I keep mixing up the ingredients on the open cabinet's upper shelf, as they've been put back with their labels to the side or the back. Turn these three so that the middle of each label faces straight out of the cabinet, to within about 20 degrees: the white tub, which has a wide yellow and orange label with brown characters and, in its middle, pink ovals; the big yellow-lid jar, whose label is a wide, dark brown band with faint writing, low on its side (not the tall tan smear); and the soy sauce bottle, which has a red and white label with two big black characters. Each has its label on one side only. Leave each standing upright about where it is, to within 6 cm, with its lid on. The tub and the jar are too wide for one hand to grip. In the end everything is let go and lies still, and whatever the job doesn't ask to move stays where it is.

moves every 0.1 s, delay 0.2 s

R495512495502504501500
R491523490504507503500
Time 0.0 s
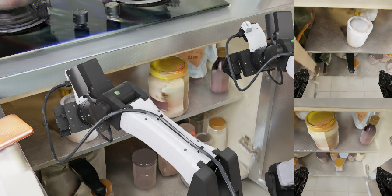C532 R558652536459555572587501549094 L457654480462558572587497548094

R486530487508512505500
R486522490514517507500
R489512497517520508500
R489507504519525509500
R488503508520530511500
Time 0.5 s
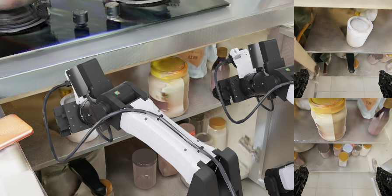C532 R550670527461554574588498547094 L457654480462558572587497548094

R492497510518527511500
R490493516519529512500
R486491521520531512500
R483491516518525512500
R480490518517523512500
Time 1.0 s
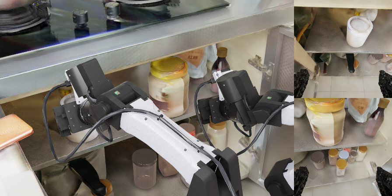C532 R541677528479539589596492526094 L457654480462558572587497548094

R480485522518522513500
R473483522518521512500
R468480523518519512500
R465472525518517514500
R464471527518517513500
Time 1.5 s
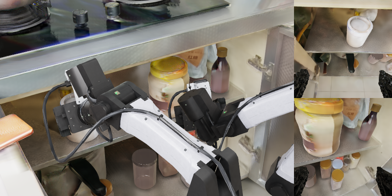C532 R529684535499526596599486505094 L457654480462558572587497548094

R476475518514512511500
R478478518512512508500
R478480520512513506500
R472484524511513503500
R479488519509511502500
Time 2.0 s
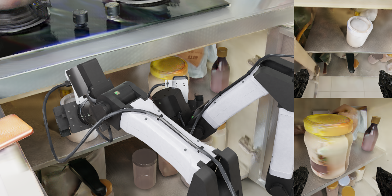C532 R516680543511512599599496490094 L457654480462558572587497548094

R492485520507509502500
R499482520505507503500
R500483521504506502500
R499488518503505501500
R497492515502503500500
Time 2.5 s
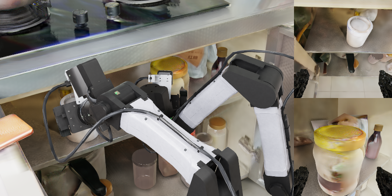C532 R511677551519505598598498481094 L457654480462558572587497548094

R497494513
R496494512
R495494512501501500500
R494496513
R494497512501501500500
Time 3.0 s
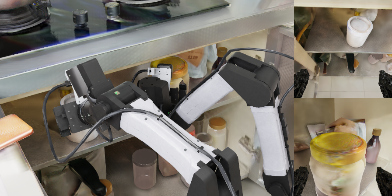C532 R511675555522503597597498478094 L457654480462558572587497548094

R495498509
R495498506
R496498505
R496498504
R496498504
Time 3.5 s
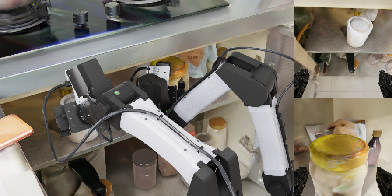C532 R510674557524503597597498476094 L457654480462558572587497548094

R497498504
R498499503
R498499502
R498500501
R499501500
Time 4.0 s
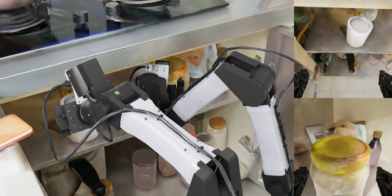C532 R510674558524502597597499476094 L457654480462558572587497548094

hold
hold
R500501505500498499500
R501502509
R502502511500497499500
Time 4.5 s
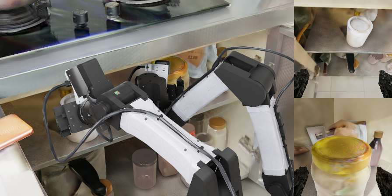C532 R509674558523502597597499477094 L457654480462558572587497548094

R502503510
R501502509500497500500
R500502506
R500503506
R500502506
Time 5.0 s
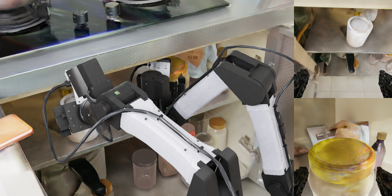C532 R510674563521502598598498479094 L457654480462558572587497548094

R500502506
R500500504
R499499502
hold
hold
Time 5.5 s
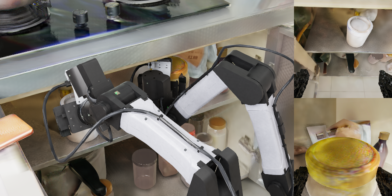C532 R511675564521502598598498480094 L457654480462558572587497548094

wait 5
R500499502
R500499503
R500499504
R501499505
R500499504
R500499504
R500499503500499500493
R500499503500499500493
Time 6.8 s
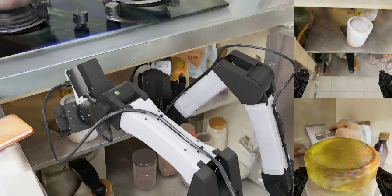C532 R511675565521502598598498479094 L457654480462558572587497548094

R500499502500499500494
R500499502500499500504
R500499502
R500499501500499500490
hold
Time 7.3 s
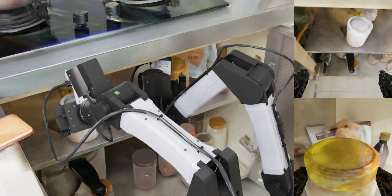C532 R511675566521502598598498480093 L457654480462558572587497548094

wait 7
R501499499500495500490
R502500499500489500490
R503500499500482500490
R503500498500477500490
R501500498500475500490
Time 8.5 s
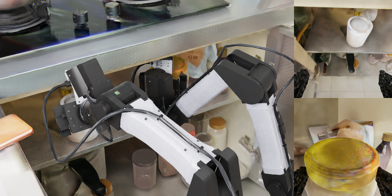C532 R511675567515502599599498485093 L457654480462558572587497548094

R498500498500473500490
R494500498500472500490
R491500497500471501490
R488505496500469501490
R485509495500468501490
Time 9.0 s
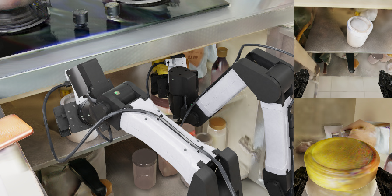C532 R515675569489504599599498511093 L457654480462558572587497548094

R483509494500467501490
R483508493499467501490
R483508491498467500490
R483508490497467500490
R482508489497467500490
